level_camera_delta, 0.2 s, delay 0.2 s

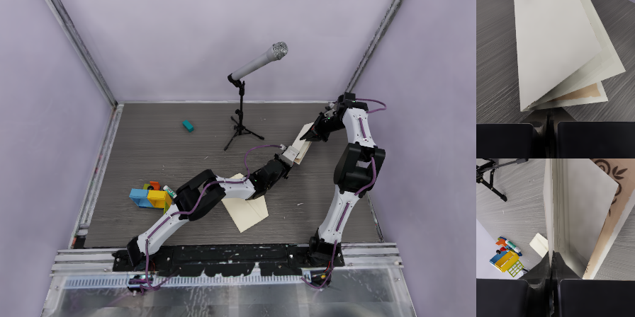R 284 816 586, -54 79 28, 68 61 -41, 1. L 236 888 520, 66 16 74, 75 1 -66, 0. Camera 951, 2 86 51, 100 -2 0

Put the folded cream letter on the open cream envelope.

R502501500500500499499 L518483490500500500500
